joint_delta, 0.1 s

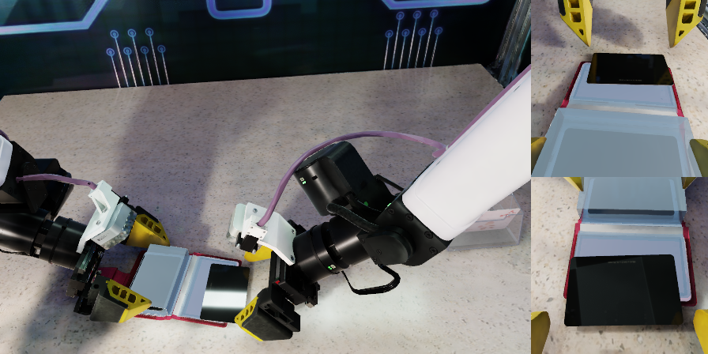R joints 44 99 33 21 -28 -25, 207 12 25, 10 77 -63, 99 -14 -1, 95. L joints -4 109 45 -32 63 96, 238 137 27, -13 -88 -46, -99 14 1, 92. Camera -125 -4 495, 75 -3 -66, -7 -100 -4

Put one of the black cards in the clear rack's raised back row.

R502505502503504500501 L500500500500500500497
